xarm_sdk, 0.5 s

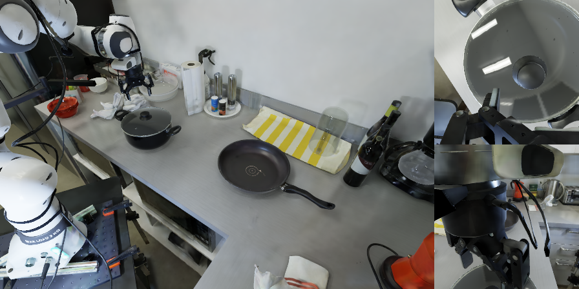R 374 462 235, -1 0 -100, 100 8 -1, 84. Camera 318 -521 770, 31 68 -67, 91 -42 0
arm.set_servo_cartesian([374.3, 461.9, 235.1, -179.4, 0.2, 94.6])
arm.set_gripper_position(843)

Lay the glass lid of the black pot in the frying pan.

arm.set_servo_cartesian([375.7, 452.9, 194.3, -179.8, 0.3, 95.0])
arm.set_gripper_position(706)
